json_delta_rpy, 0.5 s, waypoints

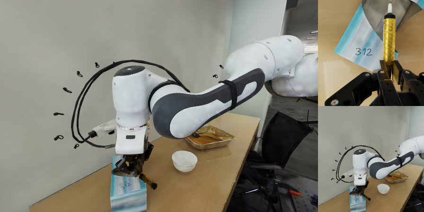R 663 384 152, 18 -20 -96, -17 -97 17, 19. Camera 380 676 475, 54 -81 -23, -83 -56 1

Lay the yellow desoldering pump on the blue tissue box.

{"arm": {"position": {"x": 14.8, "y": 29.3, "z": -33.3}, "rotation": {"roll": 0.8, "pitch": -1.8, "yaw": 3.2}, "grip": 0.00}}
